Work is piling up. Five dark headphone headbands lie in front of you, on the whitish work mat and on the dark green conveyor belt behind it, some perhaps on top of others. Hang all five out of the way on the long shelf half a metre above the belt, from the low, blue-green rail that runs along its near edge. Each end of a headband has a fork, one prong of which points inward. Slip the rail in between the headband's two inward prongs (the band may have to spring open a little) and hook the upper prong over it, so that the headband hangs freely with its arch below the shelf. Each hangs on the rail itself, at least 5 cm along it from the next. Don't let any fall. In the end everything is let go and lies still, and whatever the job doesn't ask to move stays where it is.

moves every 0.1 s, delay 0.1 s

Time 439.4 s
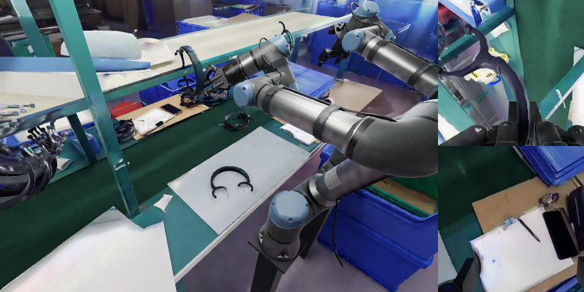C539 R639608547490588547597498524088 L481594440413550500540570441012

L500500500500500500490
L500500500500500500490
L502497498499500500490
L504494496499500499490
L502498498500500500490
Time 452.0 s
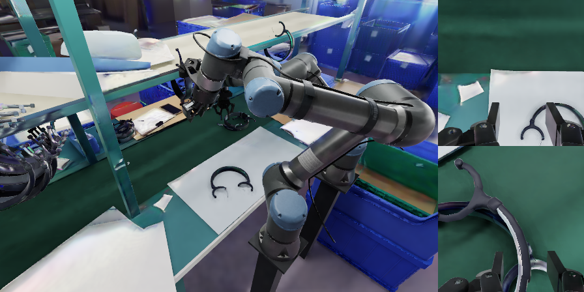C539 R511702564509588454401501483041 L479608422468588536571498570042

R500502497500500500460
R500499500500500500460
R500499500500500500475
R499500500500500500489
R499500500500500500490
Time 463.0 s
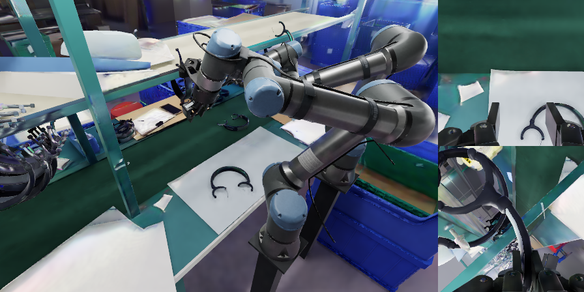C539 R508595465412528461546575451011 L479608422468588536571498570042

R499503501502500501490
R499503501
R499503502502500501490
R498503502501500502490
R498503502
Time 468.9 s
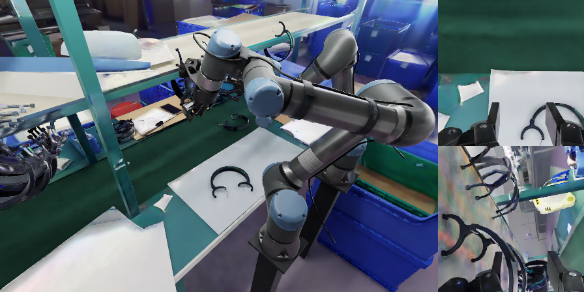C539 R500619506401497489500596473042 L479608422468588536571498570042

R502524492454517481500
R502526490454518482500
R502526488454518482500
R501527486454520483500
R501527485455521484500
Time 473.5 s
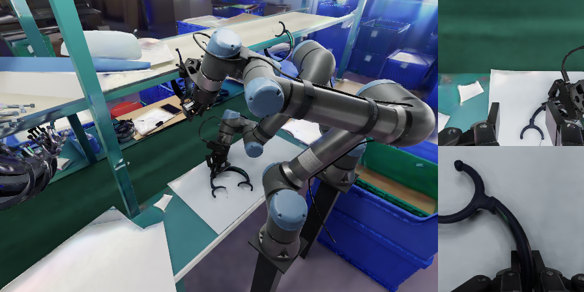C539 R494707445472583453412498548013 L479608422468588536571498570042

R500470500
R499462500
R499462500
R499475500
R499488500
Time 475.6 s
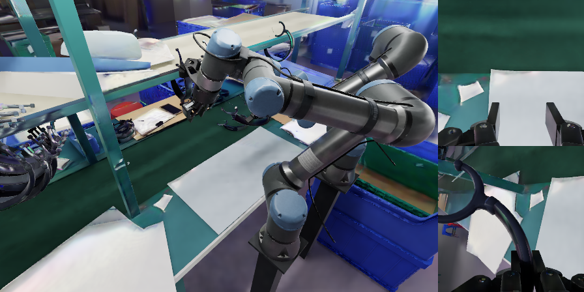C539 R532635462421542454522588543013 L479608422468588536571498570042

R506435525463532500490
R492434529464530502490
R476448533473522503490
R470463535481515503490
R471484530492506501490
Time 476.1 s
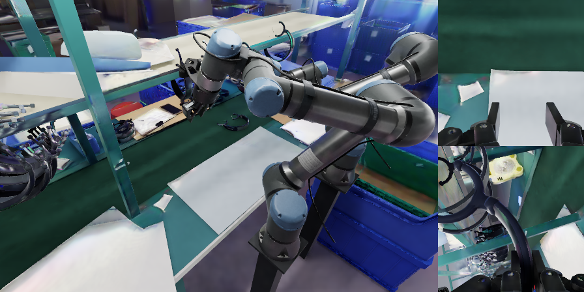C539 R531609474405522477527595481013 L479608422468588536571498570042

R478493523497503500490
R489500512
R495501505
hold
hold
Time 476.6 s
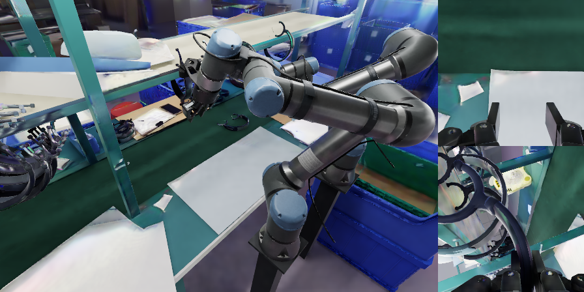C539 R524606482404521480526594476013 L479608422468588536571498570042

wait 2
R495503506501500501490
R490507512502500502490
R483507520504500504490
R480506522505500505490
R477503524506500507490
R477503524506500507490
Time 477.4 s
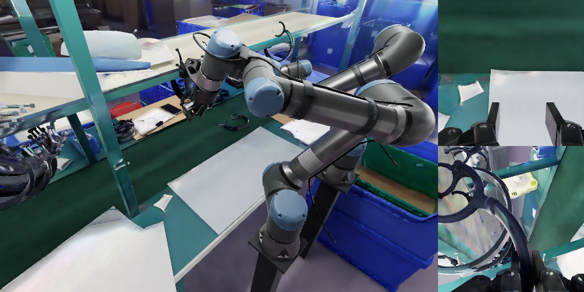C539 R519608487403518481522596480013 L479608422468588536571498570042

R476501524507500507490
R477500524507500506490
R477500524507500507490
R477500524507500507490
R476502524508500507490
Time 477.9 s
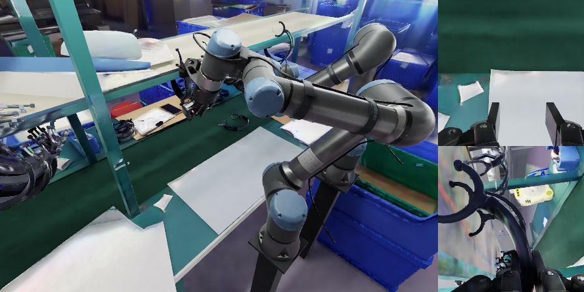C539 R509608498402509482511599490013 L479608422468588536571498570042

R477503523508500507490
R479506522507500507490
R481507519506499507490
R485507516506500505490
R488507512505500504490
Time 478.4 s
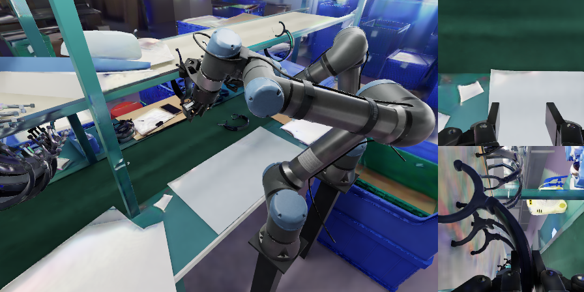C539 R498610508402500483500600501013 L479608422468588536571498570042

R494504507503500502490
R497502504
R501500500
hold
hold
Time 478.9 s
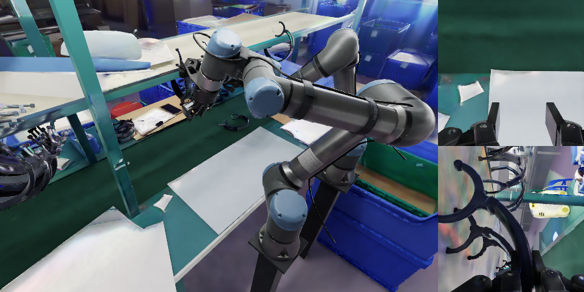C539 R496612511402497482496600506013 L479608422468588536571498570042

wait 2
R500500500500500500529
R500500500500500500529
R500500501500500500529
R500500500500500500519
R500500500500500500507
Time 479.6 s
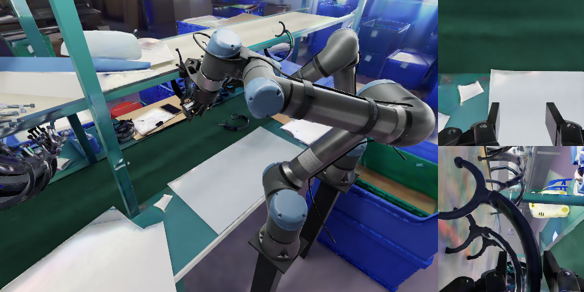C539 R496612511402497482496600506038 L479608422468588536571498570042

hold
hold
hold
hold
R512500509
R525499517
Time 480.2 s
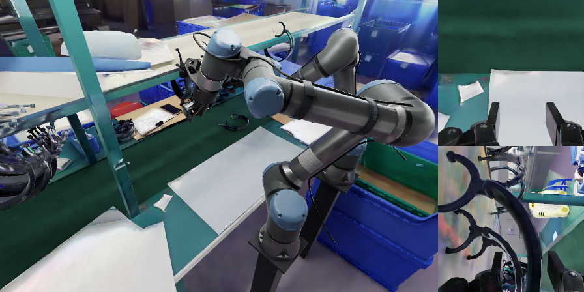C539 R496612511402497482496600506042 L479608422468588536571498570042

R544506529502502498500
R552512534504504495500
R555529538510509488500
R551539537514512483500
R546552534519514477500
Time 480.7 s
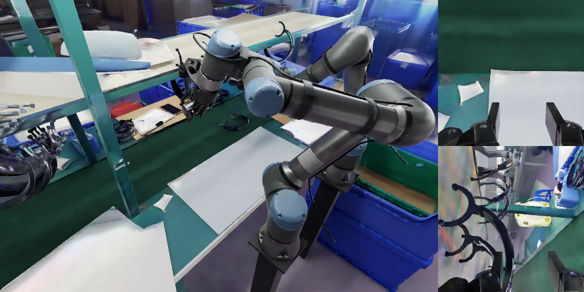C539 R515619525401508489506599513042 L479608422468588536571498570042

R542555534521515475500
R540559532522514472500
R539560532523513470500
R538561531523512468500
R537561530523511467500
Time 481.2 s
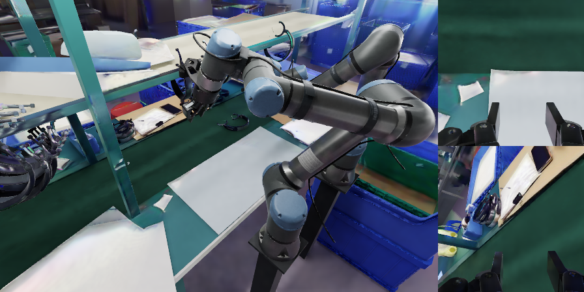C539 R534644540414546520550578538042 L479608422468588536571498570042

R536561531522510466500
R536561532521509466500
R532561535520508466500
R529562537519508467500
R517558537514506474500
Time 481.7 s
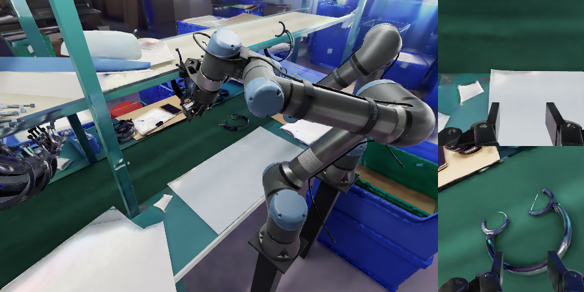C539 R550672555451571551585526545042 L479608422468588536571498570042

R509552536510505480500
R499540530505502490500
R496531524503501495500
R495516513
R497507505
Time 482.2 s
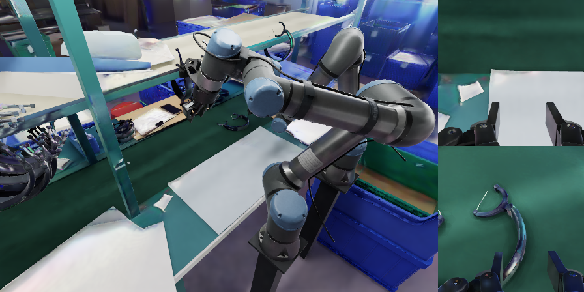C539 R553691569471573562591500542042 L479608422468588536571498570042

hold
hold
R497509508499501499500
R493518516
R490528524499501498500
R489531526
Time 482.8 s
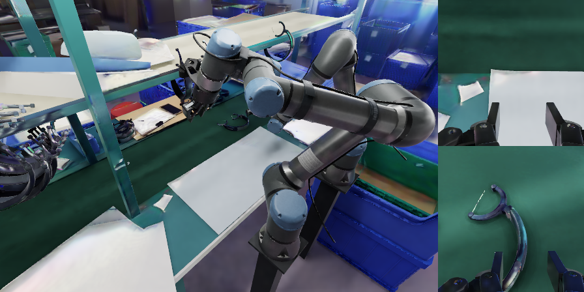C539 R551696573472573562591499542042 L479608422468588536571498570042

R491528523
R493523518
R495516513
R495515512
R496513510
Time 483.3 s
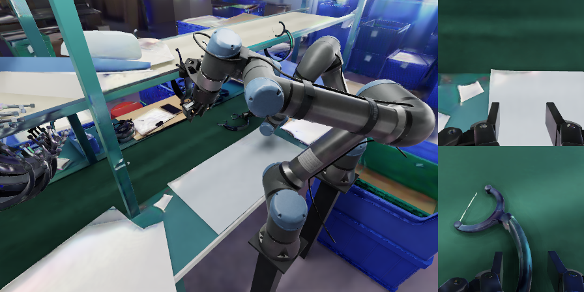C539 R547706582473574562591499541042 L479608422468588536571498570042

R496512509
R498507505500500499460
R499504503500500499460
R500501500499500499460
R500500501500500500475
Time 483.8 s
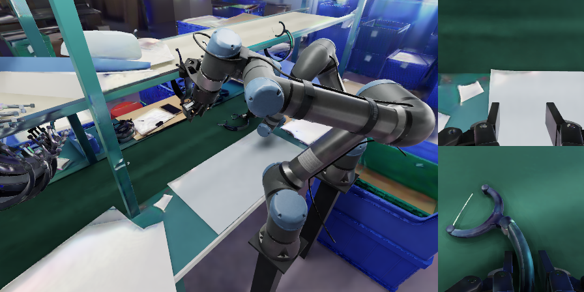C539 R546710584474574562591498541025 L479608422468588536571498570042

R500501500500500500486
R500501500500500500486
R500497500499500500486
R500493500
R500480500
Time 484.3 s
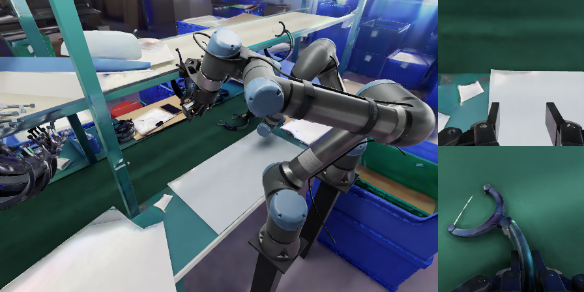C539 R546710584474574562591498542014 L479608422468588536571498570042

R500470500
R500462500
R500463500
R500476500
R499488501
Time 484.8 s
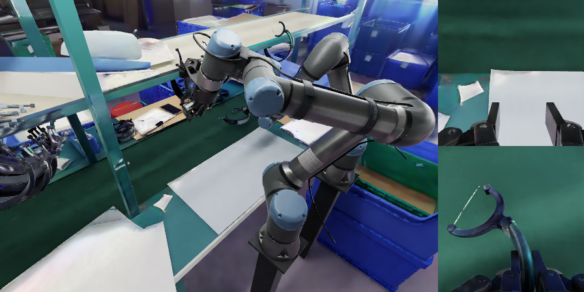C539 R546697584474575561591498542014 L479608422468588536571498570042

hold
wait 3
R499491490498498505490
R499482479496497510490
R499467461493494519490
R499459453491493523490
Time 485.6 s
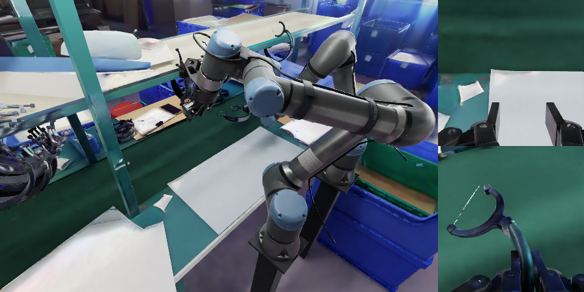C539 R545691580466574558590507544014 L479608422468588536571498570042

R499452445490491526490
R499451445490491525490
R500450444489491526490
R500450445489491526490
R501449445489491525490
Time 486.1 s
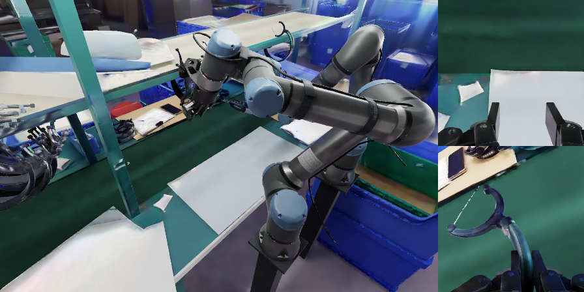C539 R545670556432561540572547550014 L479608422468588536571498570042

R501449445489490524490
R501448446488490524490
R501448446488490524490
R500447447487491523490
R500446448486491522490
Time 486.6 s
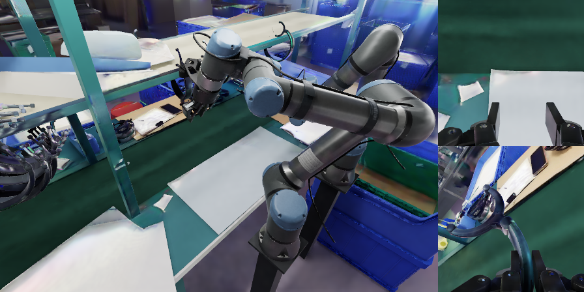C539 R545647531408536519540578547014 L479608422468588536571498570042

R499444450485491522490
R499442452484491522490
R496441456482493522490
R495440459481495522490
R485450478484497519490
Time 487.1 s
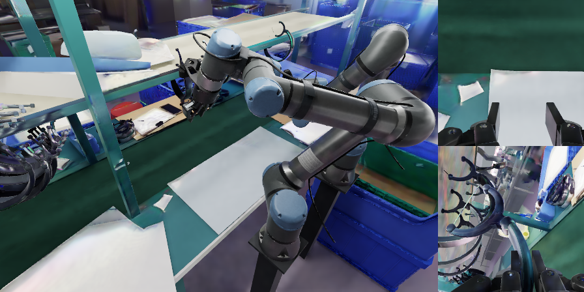C539 R544621510400504501504596528014 L479608422468588536571498570042

R478460496488498515490
R476480512494500508490
R481491514497500503490
R490500510
R495500505
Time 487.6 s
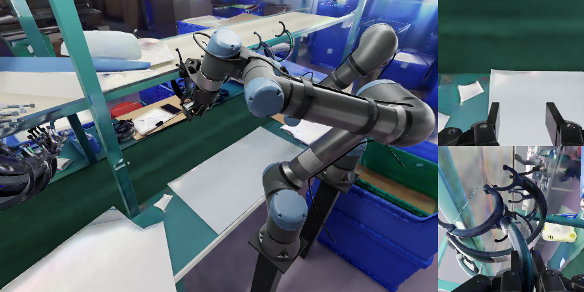C539 R536608509401487500487598514014 L479608422468588536571498570042

hold
hold
R495502506
R489504513499500501490
R483504519
R480502521
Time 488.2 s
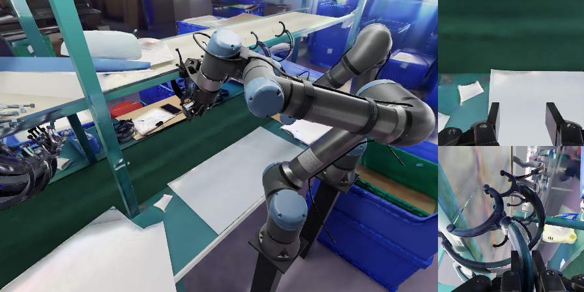C539 R533609512401487500487598513014 L479608422468588536571498570042

R478500522501500501490
R477499524502500501490
R477498524504500503490
R478495524505500504490
R477497523506500506490
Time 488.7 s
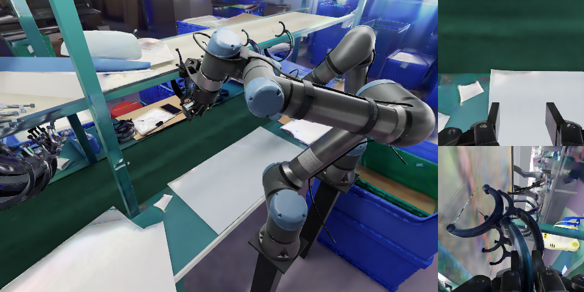C539 R523608523401484500484597516014 L479608422468588536571498570042

R478499523506500506490
R479505521506500506490
R482507519506500505490
R486510514505500505490
R489509512504500504490
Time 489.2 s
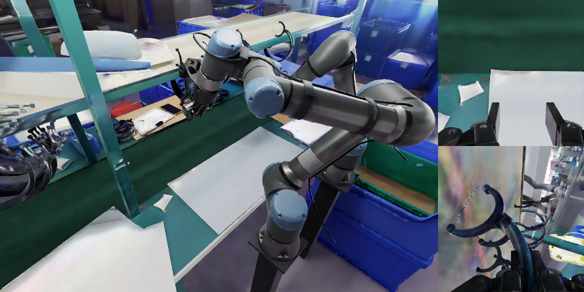C539 R514609532403476498476594525014 L479608422468588536571498570042

R494506506502500502490
R497503503
hold
hold
hold
R501500500500500500528
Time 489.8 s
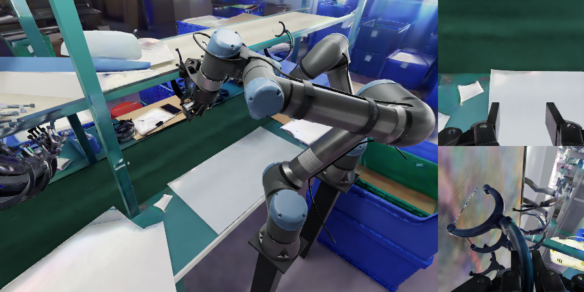C539 R511611535404473497473592527014 L479608422468588536571498570042

R501500500500500500528
R501500500500500500528
R500500500500500500518
R500500500500500500506
hold
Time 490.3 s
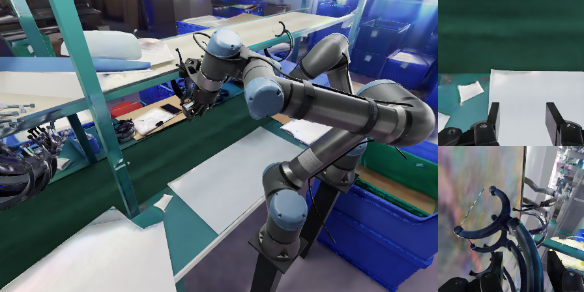C539 R511611534404473497473592527042 L479608422468588536571498570042

hold
R511501507
R522501513
R534505516
R537508512
R533510505
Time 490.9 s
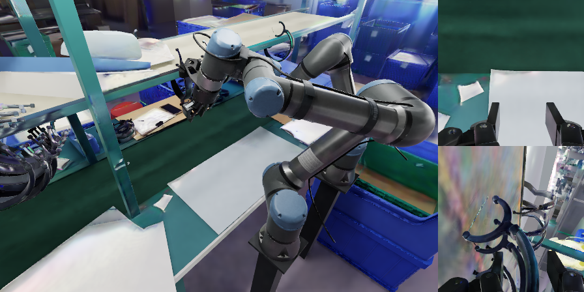C539 R520612539404473497473592527042 L479608422468588536571498570042

R526510499
R512507496
R505503498
hold
hold
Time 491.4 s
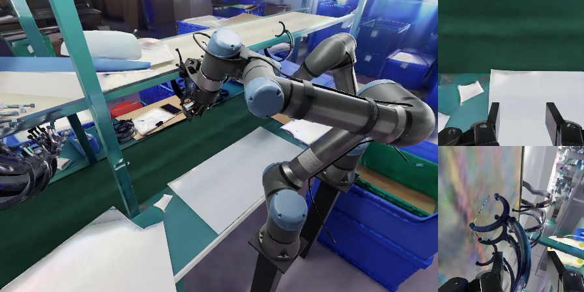C539 R528615539404473497473592527042 L479608422468588536571498570042

hold
hold
hold
hold
hold
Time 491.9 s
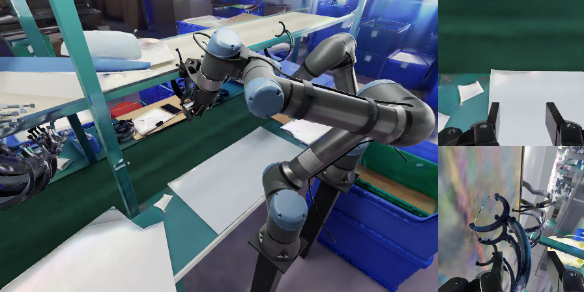C539 R528615539404473497473592527042 L479608422468588536571498570042

hold
hold
hold
hold
hold
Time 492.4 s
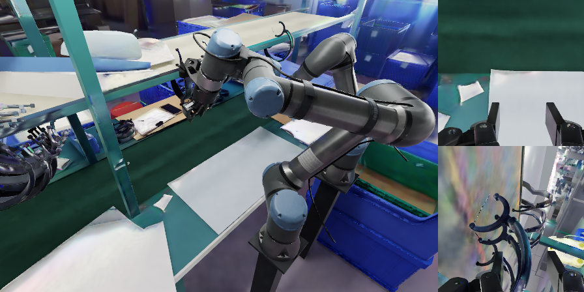C539 R528615539404473497473592527042 L479608422468588536571498570042

done
